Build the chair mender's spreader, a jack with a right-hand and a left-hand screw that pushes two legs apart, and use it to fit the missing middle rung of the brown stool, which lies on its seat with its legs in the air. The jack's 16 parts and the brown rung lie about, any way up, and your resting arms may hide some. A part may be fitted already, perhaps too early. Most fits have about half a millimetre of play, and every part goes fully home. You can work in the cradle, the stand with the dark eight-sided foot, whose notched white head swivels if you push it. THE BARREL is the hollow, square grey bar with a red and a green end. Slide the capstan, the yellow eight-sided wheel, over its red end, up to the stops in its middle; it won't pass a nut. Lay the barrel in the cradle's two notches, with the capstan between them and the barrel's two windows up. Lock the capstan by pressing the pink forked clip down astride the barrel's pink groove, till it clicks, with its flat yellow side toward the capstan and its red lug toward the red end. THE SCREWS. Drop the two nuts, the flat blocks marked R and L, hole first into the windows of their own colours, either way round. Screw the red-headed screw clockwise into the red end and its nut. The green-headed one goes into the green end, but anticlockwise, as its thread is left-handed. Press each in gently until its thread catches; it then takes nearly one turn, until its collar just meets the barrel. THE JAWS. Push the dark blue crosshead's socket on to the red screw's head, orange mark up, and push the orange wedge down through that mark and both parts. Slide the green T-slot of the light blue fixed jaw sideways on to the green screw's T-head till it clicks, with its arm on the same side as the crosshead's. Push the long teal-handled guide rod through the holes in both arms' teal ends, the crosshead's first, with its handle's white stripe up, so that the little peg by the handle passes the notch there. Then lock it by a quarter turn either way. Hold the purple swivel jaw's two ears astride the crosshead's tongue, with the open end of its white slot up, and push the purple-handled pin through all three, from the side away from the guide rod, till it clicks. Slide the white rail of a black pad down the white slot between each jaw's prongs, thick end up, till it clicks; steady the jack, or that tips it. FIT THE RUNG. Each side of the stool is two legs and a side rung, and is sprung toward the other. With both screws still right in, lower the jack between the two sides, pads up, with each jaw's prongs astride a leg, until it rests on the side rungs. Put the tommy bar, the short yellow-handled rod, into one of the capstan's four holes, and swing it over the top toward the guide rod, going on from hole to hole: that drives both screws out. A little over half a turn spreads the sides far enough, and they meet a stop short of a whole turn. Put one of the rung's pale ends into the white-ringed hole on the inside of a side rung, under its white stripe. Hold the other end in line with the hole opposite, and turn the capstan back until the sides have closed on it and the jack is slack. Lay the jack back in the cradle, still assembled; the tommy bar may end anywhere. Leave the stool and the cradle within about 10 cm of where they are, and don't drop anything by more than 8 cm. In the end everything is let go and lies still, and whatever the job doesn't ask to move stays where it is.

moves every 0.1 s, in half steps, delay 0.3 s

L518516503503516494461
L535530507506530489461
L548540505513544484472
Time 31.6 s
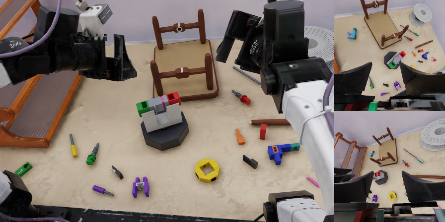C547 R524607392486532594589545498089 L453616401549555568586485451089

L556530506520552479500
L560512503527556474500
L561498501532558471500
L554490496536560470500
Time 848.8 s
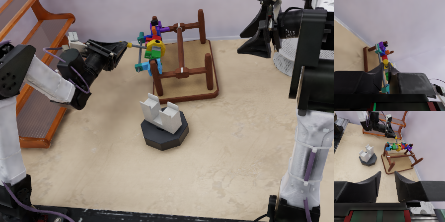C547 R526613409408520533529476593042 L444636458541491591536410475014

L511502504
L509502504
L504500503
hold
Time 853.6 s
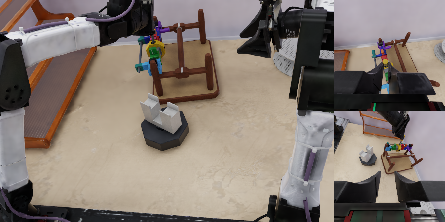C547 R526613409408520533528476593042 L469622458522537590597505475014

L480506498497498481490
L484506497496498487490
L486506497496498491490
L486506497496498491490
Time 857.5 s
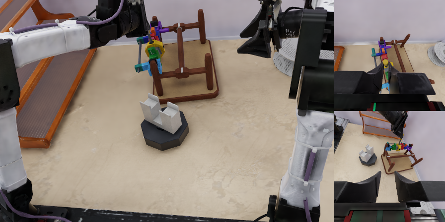C547 R526613409408520533528476593042 L465622458526536590597492475014

L495458503505498493490
L495458503505498493490
L495458503505498493490
L495458503505498493490
L497456506505498493490
L499456508505498493490
L501454508505498493490
L502456511505498493490
L502456511508498491490
L502458513508498491490
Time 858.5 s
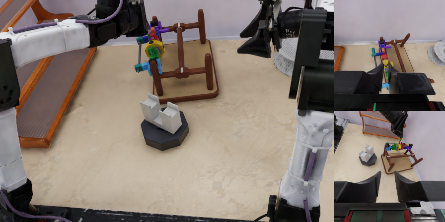C547 R526613409408520533528476593042 L465622458526537589596492475014

L504460513508498491490
L504460513508498491490
L504460513508498491490
L504462511508498491490
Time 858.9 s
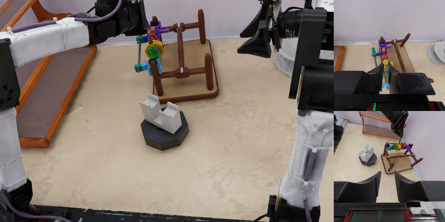C547 R526613409408520533528476593042 L464621458526538589596493475014

L504462511508498491490
L504462511510498492490
L502460513509498485490
L500460512510498481490
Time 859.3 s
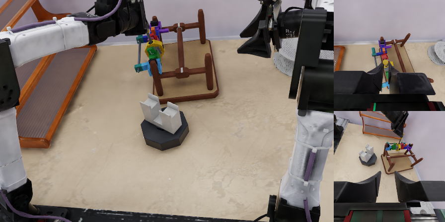C547 R526613409408520533528476593042 L464621458526538589597493475014

L498456512509498475490
L496452509509498473490
L496446509511498474490
L497438508512498478490
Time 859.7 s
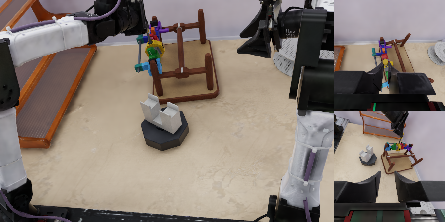C547 R526613409408520533528476593042 L464621458526538589596492475014

L501442506514498480490
L507452505511500482490
L511458506511500482490
L511458506511500482490
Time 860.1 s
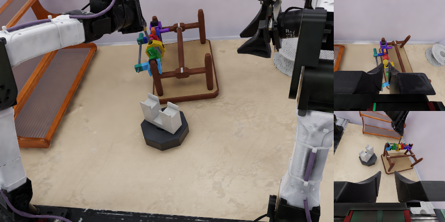C547 R526613409408520533528476593042 L462619458527538589596488476014

L511458508513500482490
L513456508513500482490
L511456508513500482490
L511460508513500484490
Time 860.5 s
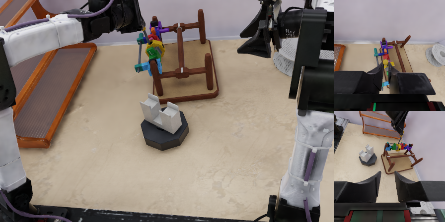C547 R526613409408520533528476593042 L462619458526538589596488477014

L509470508510500488490
L507484507507500493490
L505496505
L502504502
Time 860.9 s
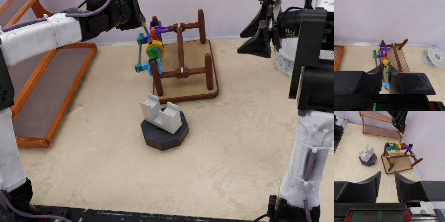C547 R526613409408520533528476593042 L462614458528534590596483477014

L502508502
L500510500
L500510500
L500510500
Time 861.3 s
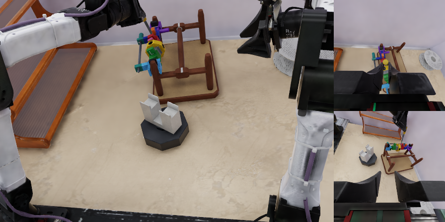C547 R526613409408520533528476593042 L463612459529530591595481476014

L500510500
L500508500
L500508500
L500508500
L500508500
L500508500
L500508500
L500508500
L500508500
L485502491481498503490
L471498482465496502490
L458498472451492501490
L453496467445490498490
L454526453439490501490
L456560441430492503490
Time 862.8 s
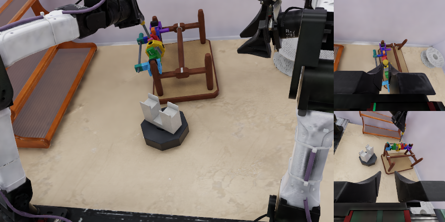C547 R526613409408520533528476593042 L461612458527538588596481478014

L458582431426492505490
L459584425426490505490
L460582421428490503490
L460578417431488501490
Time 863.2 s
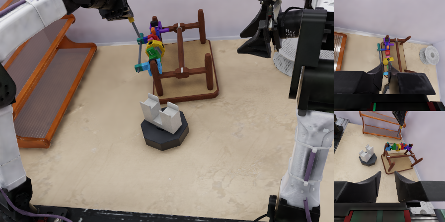C547 R526613409408520533528476593042 L454610454524556579596476488014

L461578415433488502490
L463578416433488502490
L475556436449490501490
L477554439451490499490
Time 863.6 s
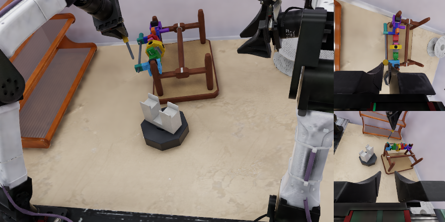C547 R526613409408520533528476593042 L448621445519579559597476500014

L477556437451490499490
L480544445460492499490
L474558440453490502490
L472574434447490502490
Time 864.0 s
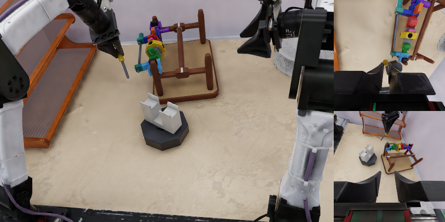C547 R526613409408520533528476593042 L444630437516591539597478509014

L477570437451492503490
L472578432446492504490
L473576428444490504490
L477562437453492502490
